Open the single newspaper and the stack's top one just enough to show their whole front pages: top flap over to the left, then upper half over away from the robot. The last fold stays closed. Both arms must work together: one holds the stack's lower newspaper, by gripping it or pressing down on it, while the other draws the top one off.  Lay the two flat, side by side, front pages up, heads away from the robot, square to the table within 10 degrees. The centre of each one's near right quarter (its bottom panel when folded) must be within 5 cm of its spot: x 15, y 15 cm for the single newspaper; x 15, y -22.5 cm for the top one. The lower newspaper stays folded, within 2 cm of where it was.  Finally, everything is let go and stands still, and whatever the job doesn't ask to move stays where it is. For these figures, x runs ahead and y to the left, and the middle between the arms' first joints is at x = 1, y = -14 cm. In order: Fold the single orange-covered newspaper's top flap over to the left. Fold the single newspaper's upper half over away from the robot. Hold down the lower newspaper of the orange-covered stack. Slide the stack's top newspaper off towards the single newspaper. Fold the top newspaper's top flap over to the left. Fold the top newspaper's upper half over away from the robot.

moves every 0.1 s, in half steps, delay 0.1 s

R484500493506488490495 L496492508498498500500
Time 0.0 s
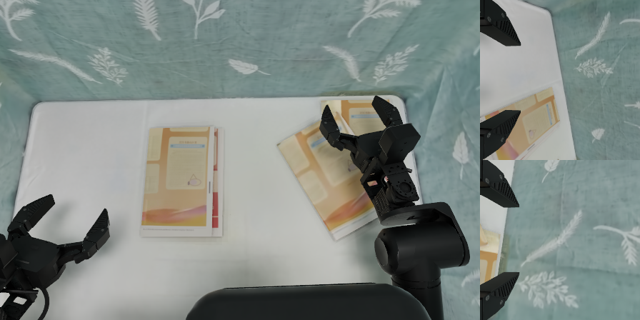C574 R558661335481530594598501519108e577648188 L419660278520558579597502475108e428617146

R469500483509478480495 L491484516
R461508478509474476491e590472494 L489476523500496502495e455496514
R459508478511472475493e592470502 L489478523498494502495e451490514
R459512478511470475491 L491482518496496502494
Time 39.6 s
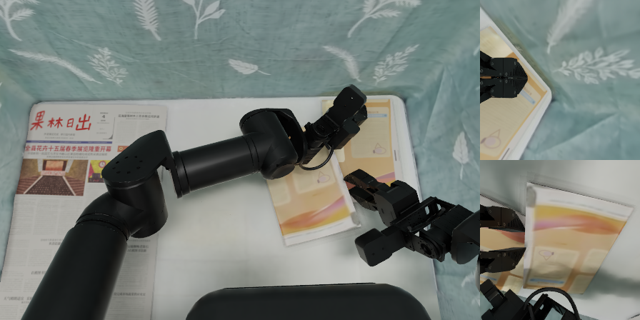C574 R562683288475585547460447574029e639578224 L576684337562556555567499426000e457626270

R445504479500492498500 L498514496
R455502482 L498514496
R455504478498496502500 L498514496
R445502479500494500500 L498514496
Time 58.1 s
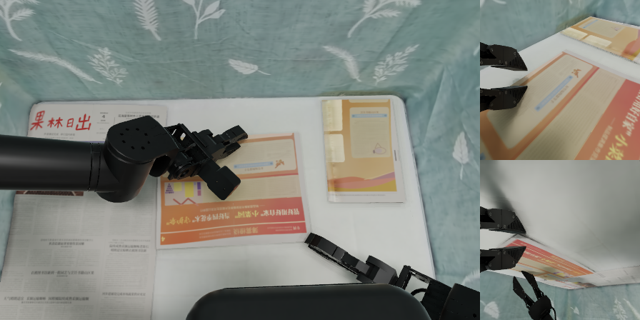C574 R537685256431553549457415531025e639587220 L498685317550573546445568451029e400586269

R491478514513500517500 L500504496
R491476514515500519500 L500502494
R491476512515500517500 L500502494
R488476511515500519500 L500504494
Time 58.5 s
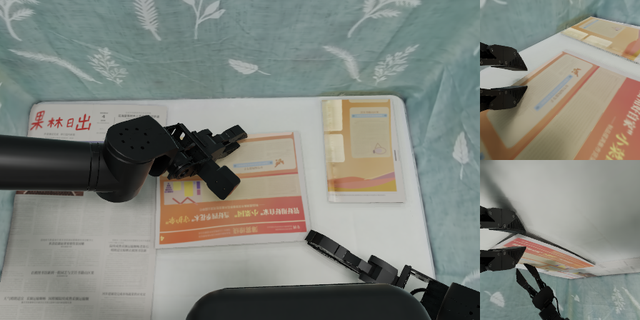C574 R536682258427543553465410526026e639589219 L498685318550573546445568451029e400585269

R490478506515500521500 L500504494
R490476508517500521500 L500504494
R490476508517500521500 L500504494
R492482506511500514500 L502504494
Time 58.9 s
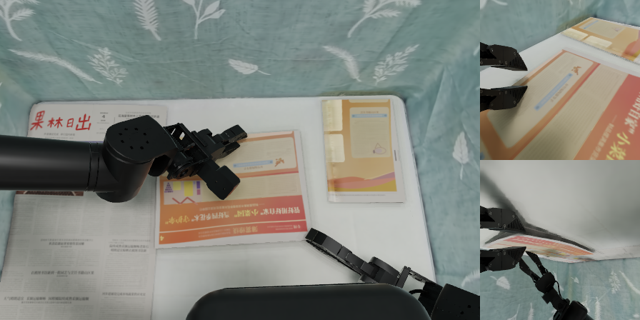C574 R536679259422528557478404517026e638594217 L498685318550573546445568451029e400585268

R490486506509500512500 L502506494
R488482509511498514500 L500504494
R490482508509498512500 L500504494
R490484510506500508500 L502506494
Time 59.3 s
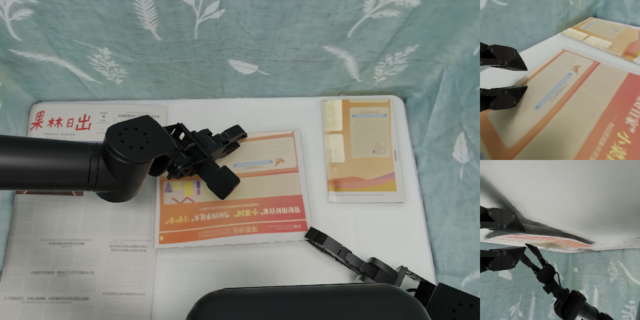C574 R535678260421519558485402512026e637598215 L498685318550573546445568451029e400585268

R488486511506500506500 L502506494
R488486511506500506500 L502504494
R490484508504500506500 L502504494
R494486504 L500506494
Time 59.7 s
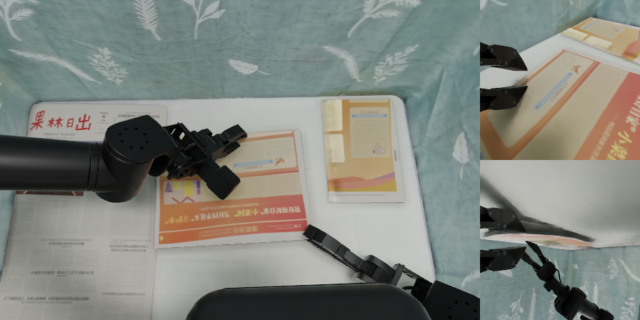C574 R534678261420516558487401510026e636600214 L498685318550573546445568451029e400585268

R494486504 L500506494
R494488504 L502506494
R494488502 L502506494
R496490502 L500506494
R496492502 L500506494
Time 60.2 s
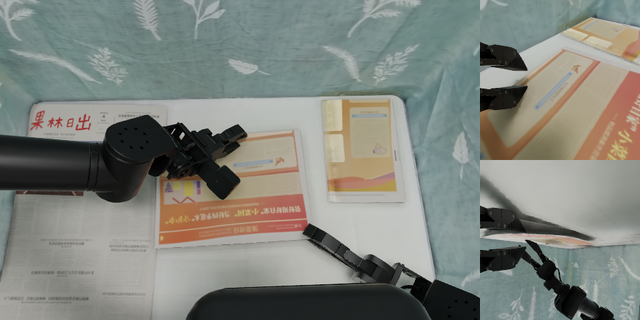C574 R533677261420515558488401509026e636600214 L498685318550573546445568451029e400585268

R496494502 L500506494
L500506494
L500506494
L500506494
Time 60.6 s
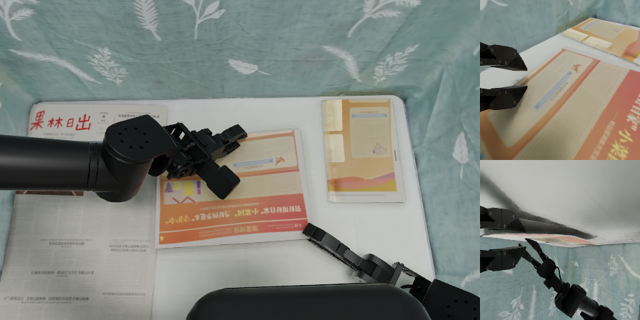C574 R533676262420514558489401508026e636600214 L498684318550573546445568451029e399585268

L500506494
L500508494
R500500498492500504474 L498478490498500496500
R500500498486500509474 L495450486498500492500
R506506502484502507484 L498428490499500488500
R506506502484502507500 L502420496501500488500
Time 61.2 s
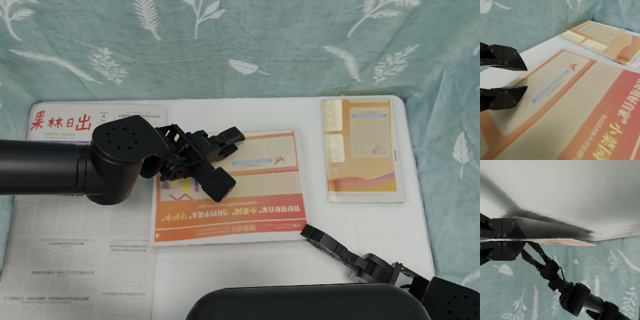C574 R532675261419514557494401515002e636600215 L496680315552573544447568449029e396583265

R506506502490500502500 L504422490503500488500
R506506500 L505420488505500486500
R506508500 L505422482503500484500
R504508500 L505422480503500484500
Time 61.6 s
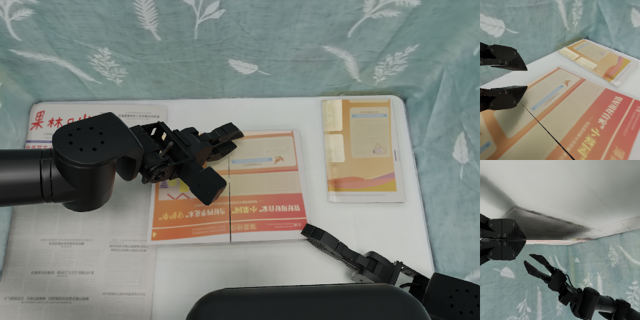C574 R532675262419514557497402519002e637598216 L496666311558569544453572449029e388579257

R511488512490502498499 L509426476503500484500
R517468523480502497499 L511428471503500484500
R520460533482500497499 L512434465501500482500
R522462539486500497499 L516436461503500480500
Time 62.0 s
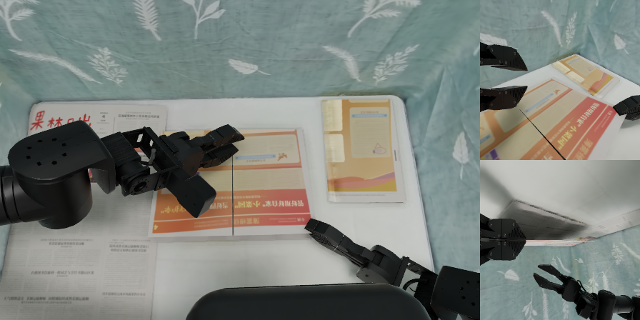C574 R534670265420519556497404528002e638591219 L497653304565562544462576448029e382578247

R522468545486502497499 L518442455503500480500
R522472547486502497499 L520448451503500480500
R518472549488500497499 L523458447503500478505
R516472551488500497499 L527468443501500476505
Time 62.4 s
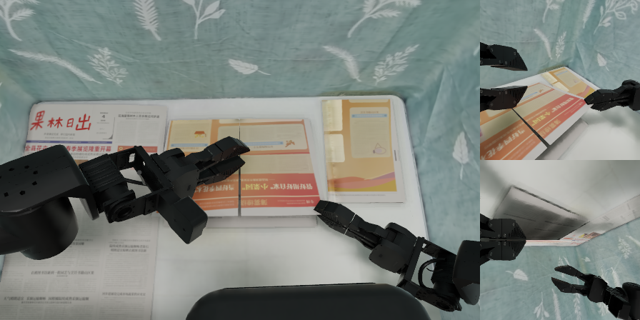C574 R538664274420526555496408539002e639578225 L500644294573552544473581448030e377581237

R510470552486500497499 L527484443501500476500
R507470552486500497499 L527494447501500476500
R504480532494500498499 L516500467499500486500
R503482526492500498499 L515506479499500488500
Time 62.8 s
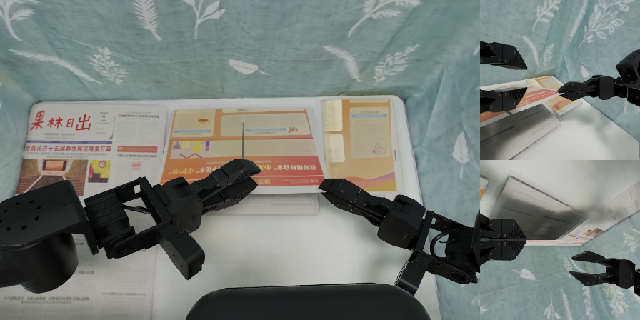C574 R540657284421532552495412548002e638569228 L505641283580541544487584447034e375586232

R503482526486500499499 L517506483503500484500
R503476530490500498499 L517512479499500486500
R505488518494500498499 L509508488500500492500
R504498508 L508508494502500492500
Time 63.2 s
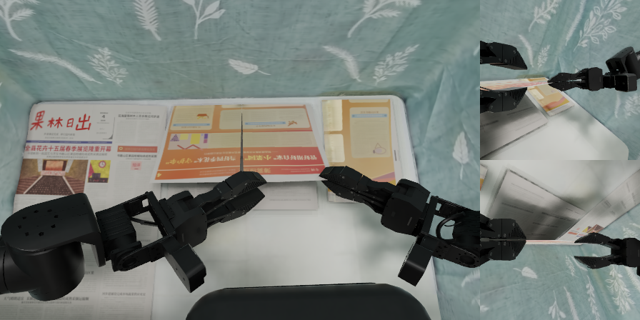C574 R539653288421536549496416554002e637565229 L508643279583533544494584447034e376588233

R506504504 L508510500502500492500
R506506502 L508512498502500494500
R506506502 L508506500504500494500
R504506502 L508506500502500494500
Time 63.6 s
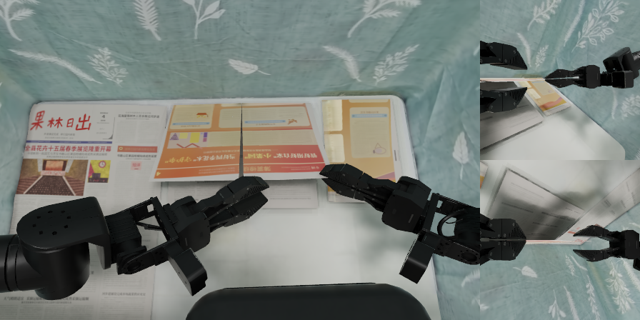C574 R539653289421536549495416554002e637564229 L509646278585529544499585447034e377589236

R504506502 L506504502502500494500
R504504502 L506504502
R504502502 L506504502502500494500
R502502500 L504500502
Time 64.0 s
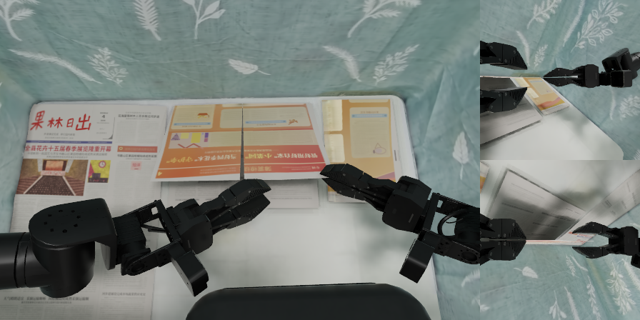C574 R540653289421537549495416555002e637564229 L510648277586527544501584446034e378590238

L502498504
L502492504
L502492506
L500492506
L500492506
L500494504
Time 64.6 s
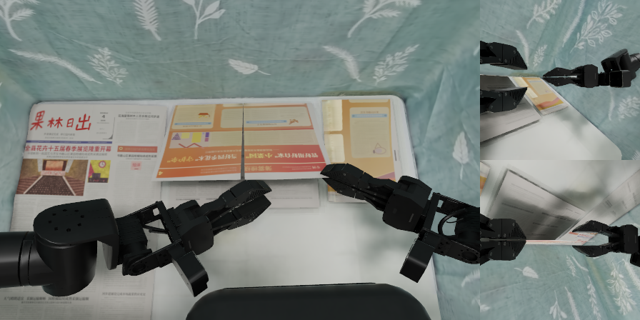C574 R540653289421537549495416555002e637564229 L511648277586526544502584446034e378591239

L500496504
hold
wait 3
L503512520
L506524540
